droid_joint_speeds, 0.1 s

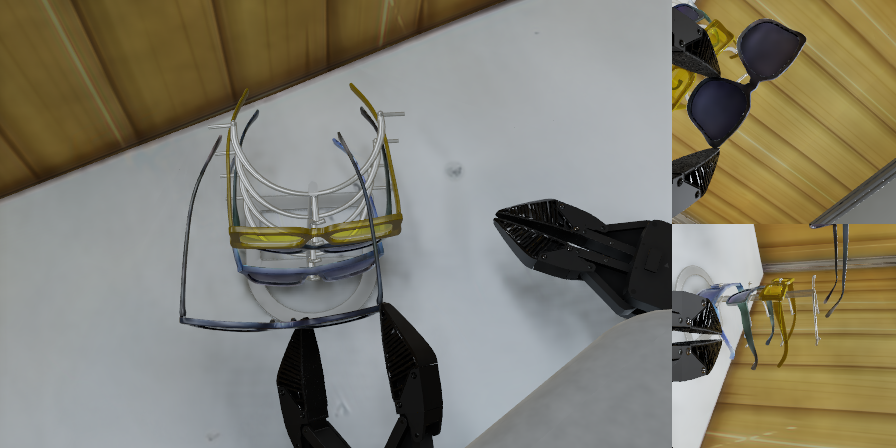R joints 27 -25 -4 -92 -25 -28 47, 361 -213 126, 72 69 -5, 69 -72 1, 4. L joints 8 22 -67 -98 17 -55 39, 308 -25 248, 95 -23 24, -32 -72 61, 70. Camera 150 49 891, 33 -14 -93, -39 -92 0

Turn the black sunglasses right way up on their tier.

[0.00, 0.00, 0.00, 0.00, 0.00, 0.00, 0.00, 0.96, -0.18, -0.35, 0.07, 0.29, 0.02, 0.07, 0.01, 0.36]
